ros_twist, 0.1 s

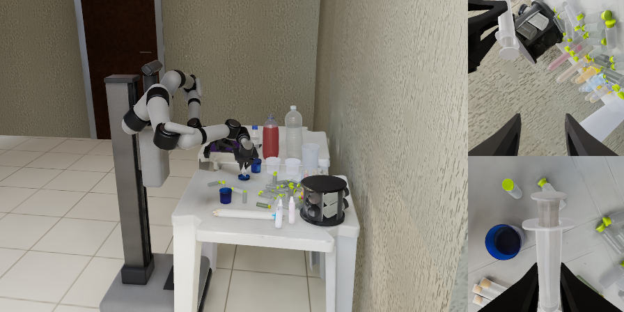R 397 -81 166, -15 38 -91, 94 34 -1, 17. L 344 52 204, 83 -45 -34, 2 63 -78, 37. Camera 515 -1759 832, -9 94 -34, 100 9 0

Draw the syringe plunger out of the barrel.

right_twist: {linear: {x: 0.002, y: -0.008, z: 0.004}, angular: {x: 0.00, y: 0.00, z: 0.00}}
right_gripper: {position: 0.011}
left_twist: {linear: {x: -0.025, y: -0.081, z: -0.023}, angular: {x: -0.38, y: -0.28, z: 0.15}}
left_gripper: {position: 0.036}
